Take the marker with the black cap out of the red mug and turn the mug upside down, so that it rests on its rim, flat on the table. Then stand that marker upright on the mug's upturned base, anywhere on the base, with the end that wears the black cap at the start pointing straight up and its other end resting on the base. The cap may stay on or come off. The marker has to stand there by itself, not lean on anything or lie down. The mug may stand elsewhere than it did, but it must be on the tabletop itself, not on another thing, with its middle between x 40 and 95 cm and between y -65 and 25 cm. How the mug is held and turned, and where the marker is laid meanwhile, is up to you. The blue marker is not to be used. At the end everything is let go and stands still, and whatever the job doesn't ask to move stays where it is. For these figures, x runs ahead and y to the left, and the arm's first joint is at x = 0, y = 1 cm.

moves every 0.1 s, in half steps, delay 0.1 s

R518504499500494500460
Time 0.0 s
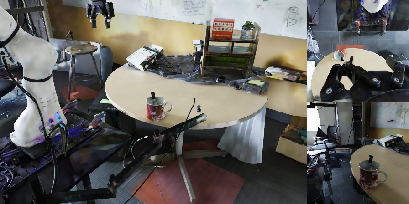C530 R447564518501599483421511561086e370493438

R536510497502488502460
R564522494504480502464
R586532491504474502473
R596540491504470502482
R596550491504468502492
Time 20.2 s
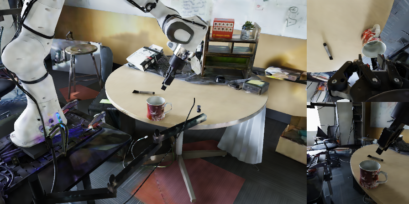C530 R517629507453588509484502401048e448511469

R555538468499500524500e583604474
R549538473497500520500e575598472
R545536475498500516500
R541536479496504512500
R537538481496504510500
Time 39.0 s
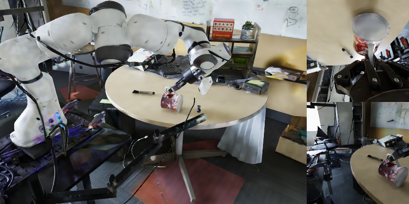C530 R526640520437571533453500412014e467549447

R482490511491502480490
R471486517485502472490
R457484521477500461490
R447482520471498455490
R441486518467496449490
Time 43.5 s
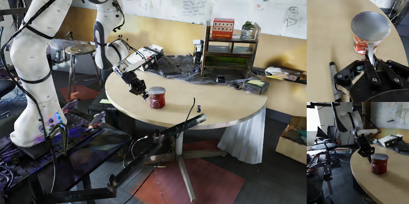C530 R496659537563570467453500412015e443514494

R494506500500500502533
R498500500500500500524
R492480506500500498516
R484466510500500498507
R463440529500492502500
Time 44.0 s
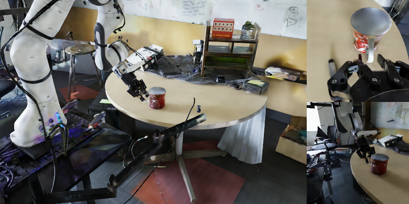C530 R494660539562572468454501411048e442513494

R445416540500488504500
R444412552500480508500
R450418557500474512500
R458430557500472514500
R471452531500480514500
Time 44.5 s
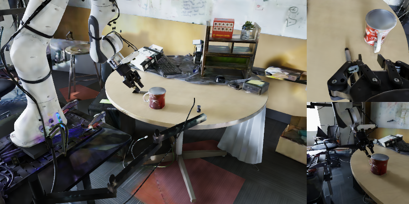C530 R486650553563574477464502407048e438510494

R481474527500480514500
R487492528500480514500
R491500530500480514500
R495502532500482512500
R499502532500484512500
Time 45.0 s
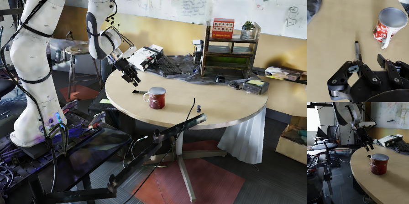C530 R484649561560578485476501403048e436508493

R501504526500488510500
R503510520500488508500
R504512514500488508500
R504516512500488508500
R506516512500490508500
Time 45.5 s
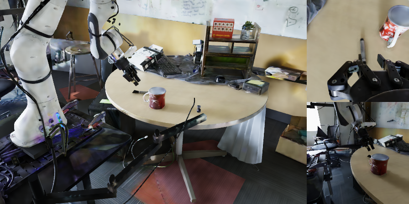C530 R484650564559580488480500402048e437509494

R508516510500490508500
R508514508502490508500
R508510504500492506500
R508506500500494506500
R508502498500494504500
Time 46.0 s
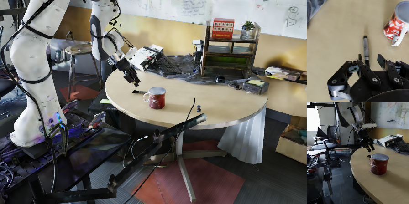C530 R484653566558581490483500401048e439511494

R508500498500494504500
R506498496500494504500
R506498496500496504500
R506498494
R506496496
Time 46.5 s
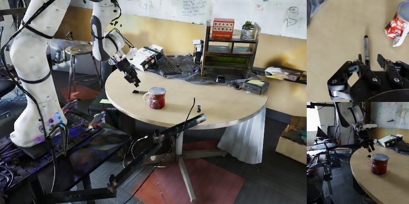C530 R484653566557582491484500401048e440511494

R502496496
R500494498
R498494498
R498494498
R498494498
R498496498
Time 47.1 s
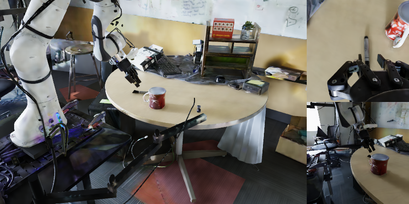C530 R485653566557582492485500401048e440511494

R496498498
R496498498
R494500498
R494500498
R496500498
hold
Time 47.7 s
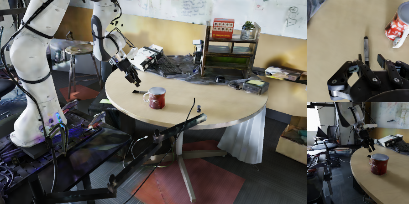C530 R485653566557582492485500401048e440511494

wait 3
R504508498
R506514496
R516532494
R520546495
R520548501
R520552507
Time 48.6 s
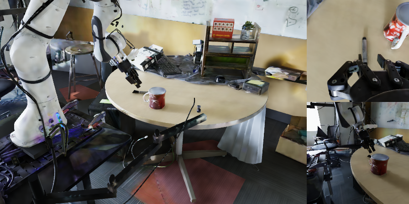C530 R486655563557582490485499401048e440512494

R522550513
R522548517
R520544517
R518542517
R515534518
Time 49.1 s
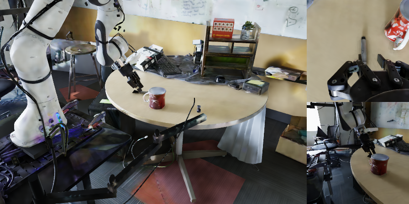C530 R488660562557582490485498401048e443515495

R515534518
R516534516
R516534516
R514532516
R512528516
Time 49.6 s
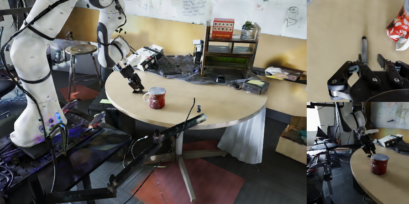C530 R490662562557582490485498401048e445517496

R510524516
R510522516
R508520516
R508520512
R504516508
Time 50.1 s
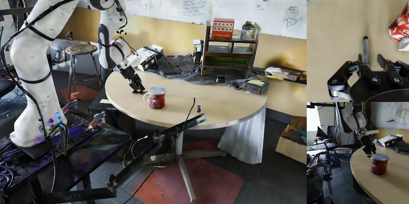C530 R491665564557582491485500401048e446519496

R502508506
hold
hold
R500494500
R500494498
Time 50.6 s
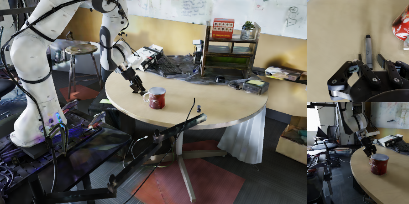C530 R491666565557582492485500401048e447521497

R500496496
R500496496
R500496496
R500496496
R500496496
R500496496
R500496496
R498496496
R498496496
R498496496
R498498496
R498498496
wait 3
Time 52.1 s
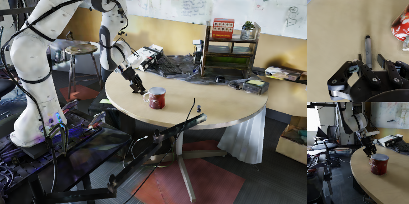C530 R491665564557582491485500401048e447520497

hold
hold
R500502500500500500460
R500502500500500500460
R500502500500500500460
R500502500500500500465
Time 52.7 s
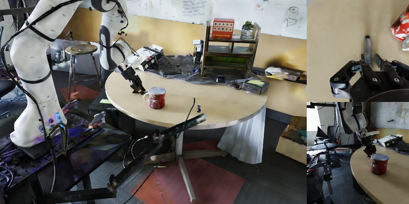C530 R491665564557582491485500401026e447520497

R500502500500500500474
R500502500500500500483
R500502500500500500484
R500502500500500500484
R500502500500500500484
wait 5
R500500500
hold
R500502500
R500490500
R500478500502500502490
R500454500506504512490
R498432498507506522490
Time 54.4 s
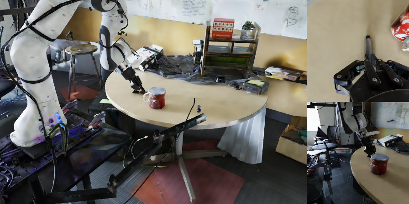C530 R491664564556582492485501401015e447519494

R498416494511508534490
R498408490513508542490
R500408484517508547490
R499414480517508549490
R499420478519506549490
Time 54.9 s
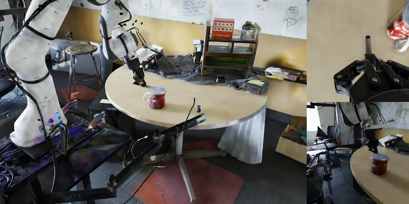C530 R493649563530595498475506403015e445511481

R497424478519506549490
R497428476521506551490
R499428476521506551490
R501432472521506551490e507500414
R501436472518506553490e514512416
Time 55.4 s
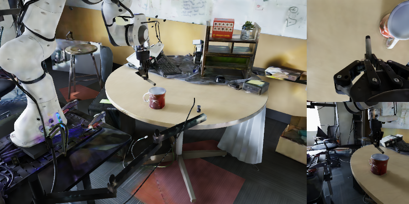C530 R495638557504600509466510407015e445509466

R503438474520504555490
R507438480522504557490
R513438482526504557490
R517438482528504559490
R519440483530506559490
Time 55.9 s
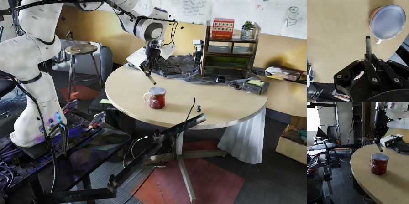C530 R498629547476596518456506410015e448512452

R521440483532506559490
R523442481532506559490
R525442479534504559490
R527448477536504557490
R531454473536506557490
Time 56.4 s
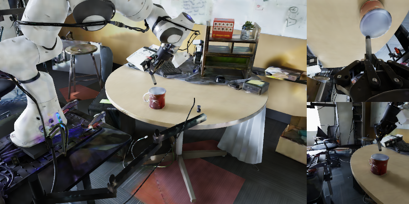C530 R504622537448579533446500416015e455524441

R531470473533504551490
R531480477529502541490
R524482487525500531490
R518486497521498521490
R512488502518496515490
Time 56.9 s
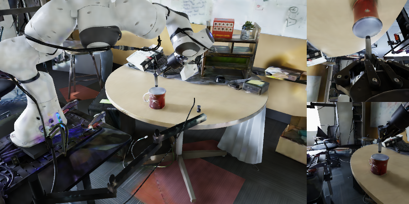C530 R508623531437565543442497419015e460535437

R508490504516494510490
R506490504514492506490
R506490504514492506490
R506492504512492504490
R504496504512492504490e511508520
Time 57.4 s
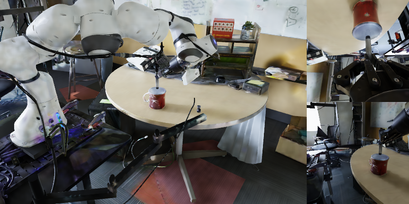C530 R509625530436562544441497419015e461539436

R504496504512492504490
R502492508512492504490
R502484510512494504490
R502480512512494504490
R502478512512494504490
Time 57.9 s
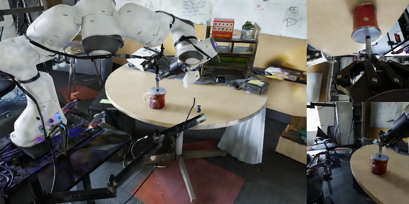C530 R509627529435562544442498419015e462540437

R502478512512494504490
R502478512512494504490
R502482510508494504490
R502488506506496502490
R502494502
hold
